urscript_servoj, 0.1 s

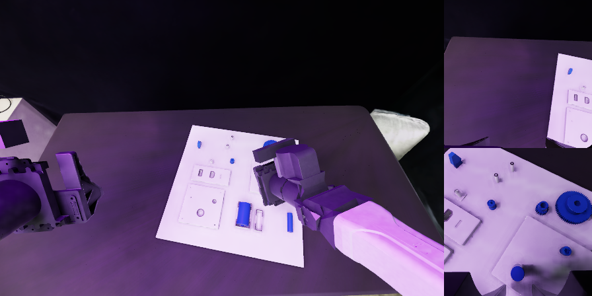R joints 16 97 55 -10 -1 -1, 373 -144 41, 59 18 -79, 29 -96 0, 33. L joints -1 72 72 -43 0 -1, 333 243 231, 73 -1 -68, -1 -100 0, 74. Camera 210 -1 554, 52 -5 -85, -9 -100 0
servoj([0.2708, 1.6904, 0.9555, -0.1789, -0.0210, -0.0189]) # right
rq_move(140) # right
servoj([-0.0198, 1.2617, 1.2540, -0.7438, -0.0070, -0.0115]) # left
rq_move(1) # left

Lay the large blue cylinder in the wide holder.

servoj([0.2769, 1.7252, 0.9859, -0.0978, -0.0147, -0.0163]) # right
rq_move(141) # right
